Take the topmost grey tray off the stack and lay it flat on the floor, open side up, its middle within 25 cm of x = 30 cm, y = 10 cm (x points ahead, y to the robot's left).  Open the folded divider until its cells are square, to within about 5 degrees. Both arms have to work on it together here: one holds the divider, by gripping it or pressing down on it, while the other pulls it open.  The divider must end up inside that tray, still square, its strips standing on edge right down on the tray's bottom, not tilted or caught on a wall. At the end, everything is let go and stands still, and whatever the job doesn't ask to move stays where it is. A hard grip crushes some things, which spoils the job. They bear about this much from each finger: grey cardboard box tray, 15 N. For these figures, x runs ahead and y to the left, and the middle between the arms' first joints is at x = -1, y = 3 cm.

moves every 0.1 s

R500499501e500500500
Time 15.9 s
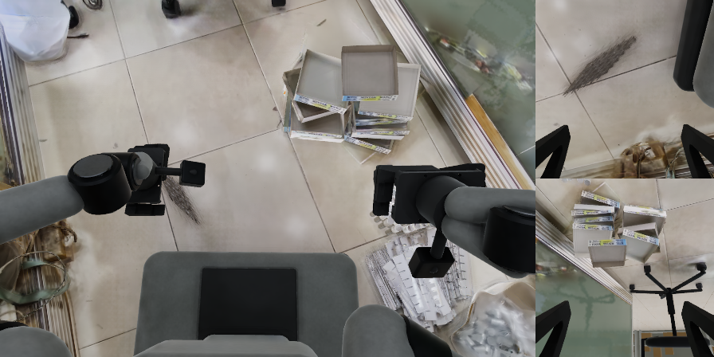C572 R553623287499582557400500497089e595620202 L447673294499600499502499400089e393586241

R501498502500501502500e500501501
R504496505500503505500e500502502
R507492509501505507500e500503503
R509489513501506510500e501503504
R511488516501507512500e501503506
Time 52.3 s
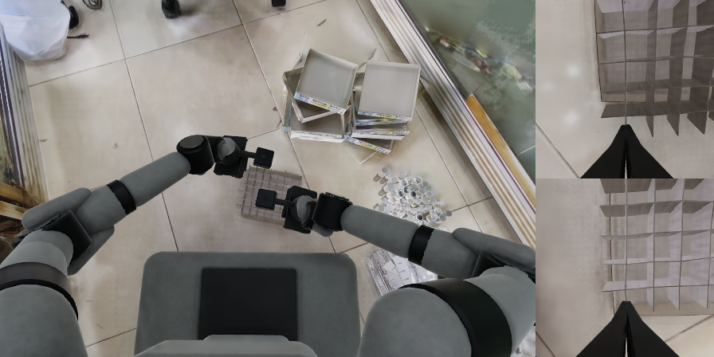C572 R514722291470595507520499598000e583624247 L487723322527596495480501402000e421634262

R507504497 L510504499
R507504496 L509504498
R506504496 L509504499
R506505497 L508504499
R505505497 L508504499
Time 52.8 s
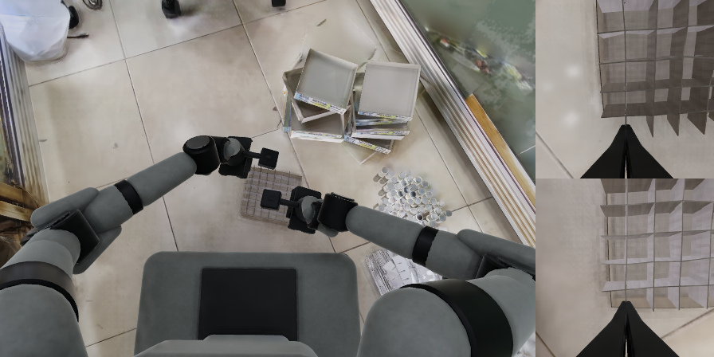C572 R517723291470595507520499598000e584623247 L489724322527596495480500402000e424635263

R504503498 L506504499
R503502497 L505503498
R502501498 L504502498
R501501498 L503501499
R501502498 L503501499
R501502497 L503501499
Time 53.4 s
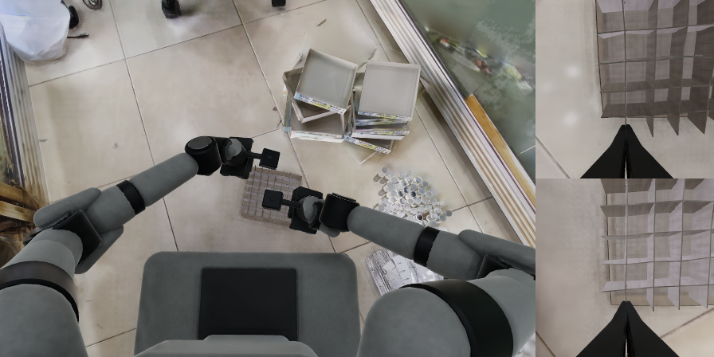C572 R518724291470595507520500598000e584623247 L490724321527596495480500402000e424636263

R501501498 L503501499
L503501499
hold
hold
hold
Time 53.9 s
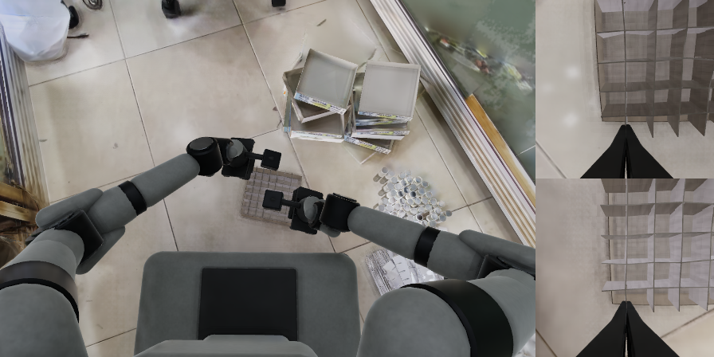C572 R518724291470595506520500598000e585623246 L491725321527596494479500402000e425636263

hold
R502503503501501501500 L503500503502500501500
R505505506504500502500 L506500506504499502500
R504506505505500501500 L506501504505500501500
R502506503505500500500 L503502503504500500500
R498505499 L499503499
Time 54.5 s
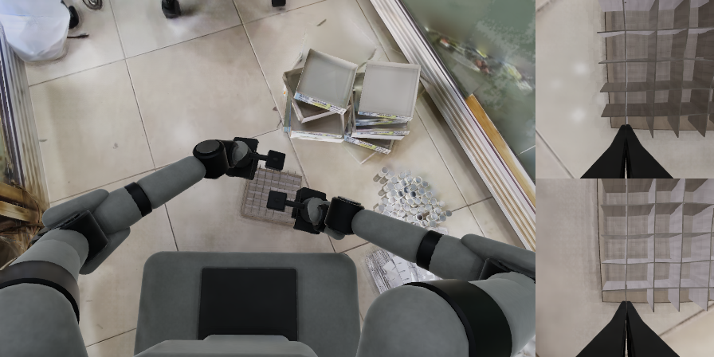C572 R520726292469594511520496598000e585623245 L493725322526597500480505402000e426637263

R497503497 L499502497
R497502498 L498503498
R498503499500500500500 L498504499
R498504499498500500500 L498506499498500501500
R497504499496500501500 L498508500496500501500
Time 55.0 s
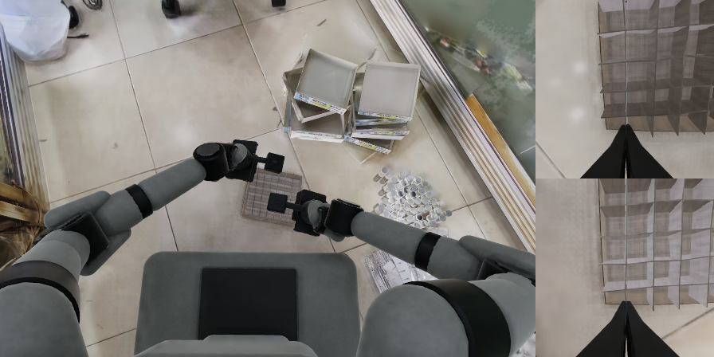C572 R520728291469595509520497598000e585624245 L492728321524597499480504402000e427638263

R496504500496500501500 L499507500495500500500
R496503502497500501500 L501504502497500500500
R496502502 L502503502497500500500
R497501501498500501500 L503502501
R497502501 L502502501
